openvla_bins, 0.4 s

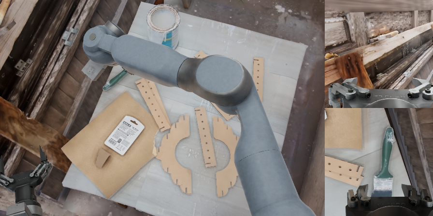R -111 -144 1294, 13 4 99, -75 -65 13, 66. L -390 117 1112, -29 -75 60, 96 -26 13, 103. Camera 1215, 0 -37 -93

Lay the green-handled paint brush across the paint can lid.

129 127 134 129 128 128 166 128 128 128 128 128 128 255
